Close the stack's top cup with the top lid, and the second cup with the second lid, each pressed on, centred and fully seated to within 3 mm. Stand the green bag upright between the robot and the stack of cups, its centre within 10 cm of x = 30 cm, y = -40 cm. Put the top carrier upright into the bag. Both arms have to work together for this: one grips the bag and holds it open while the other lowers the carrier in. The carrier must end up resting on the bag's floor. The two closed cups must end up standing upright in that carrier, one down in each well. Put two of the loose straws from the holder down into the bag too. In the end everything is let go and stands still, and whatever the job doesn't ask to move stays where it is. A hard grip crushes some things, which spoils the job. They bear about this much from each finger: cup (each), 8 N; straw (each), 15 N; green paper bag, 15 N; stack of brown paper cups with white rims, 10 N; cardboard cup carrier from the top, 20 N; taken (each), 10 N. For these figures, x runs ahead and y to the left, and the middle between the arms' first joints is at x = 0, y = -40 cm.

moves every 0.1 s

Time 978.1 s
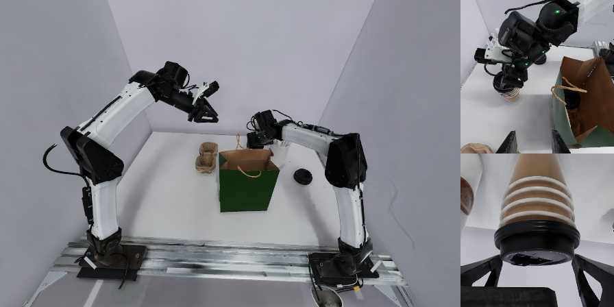C542 R540633420486573567402501479077 L494581382586551509510500401031

R503507495
R502507494
R502506495497500499500
R503507495497500499500
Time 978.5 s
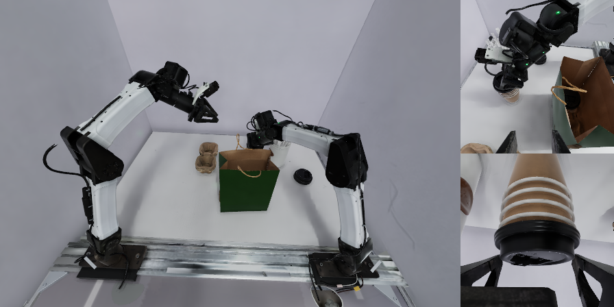C542 R540633420486573567402501479077 L494581382586551509510500401031

R503507495497500498500
R503507495497500498500
R502506495497500499500
R503507495497500499500
R503503496497500499500
R502500496497500499500
R502497496497500499500
R501494497497500499500
R501490498
R500487499
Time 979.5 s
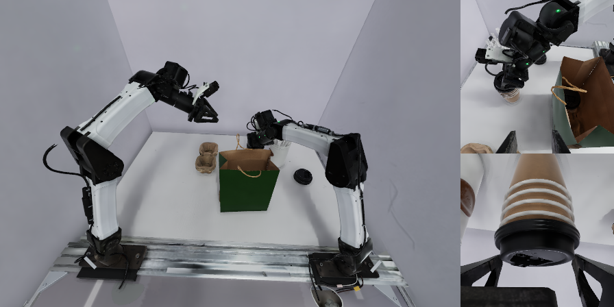C542 R540633419487575565402501478077 L494581382586551509510500401031

R499488500
R499488501
R500488502
R500488503
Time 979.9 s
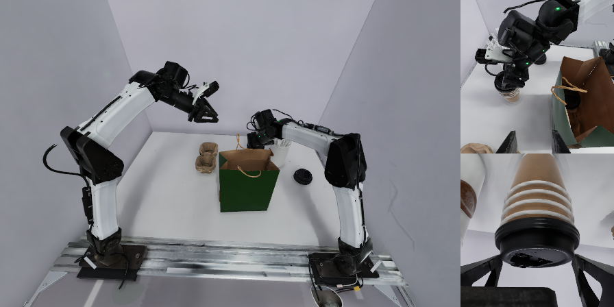C542 R540633419487576564402502478077 L494581382586551509510500401031

R499488503
R499488503
R499488503
R499488503
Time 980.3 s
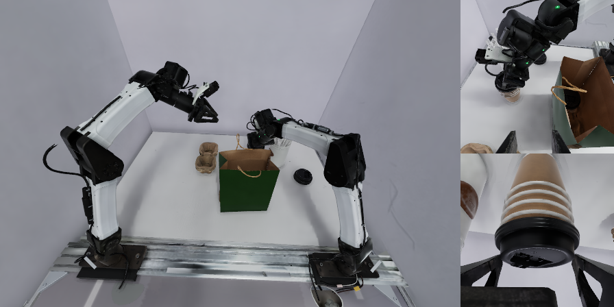C542 R540633418488577563402502478077 L494581382586551509510500401031

R498488504503501502500
R497489505504501502500
R498489506504501502500
R498490506504501502500
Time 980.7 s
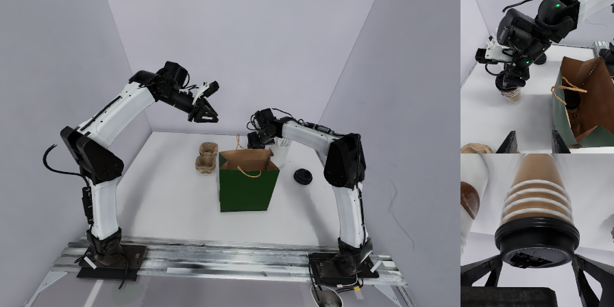C542 R541633418488577562402502478077 L494581382586551509510500401031

R498490506504501502500
R498491505504500502500
R498493505503500501500
R499494504
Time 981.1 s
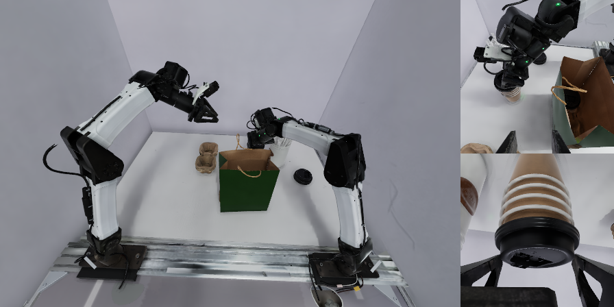C542 R540632419487576563402502479077 L494581382586551509510500401031

R499495502
R500497502
R500498501
R500498501
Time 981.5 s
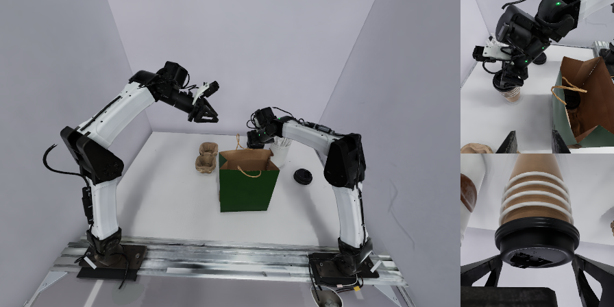C542 R540631419487576564402501479077 L494581382586551509510500401031

hold
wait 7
R501493499501500500500
R501485498502500501500
R501477497504500501500
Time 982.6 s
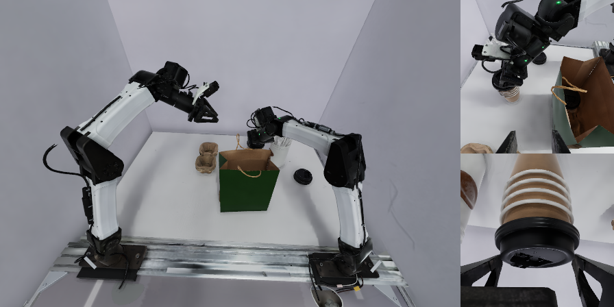C542 R540630420487575565402502479077 L494581382586551509510500401031

R501470496505500501500
R502461495506500501500
R502452494507500502500
R502444491508500502500
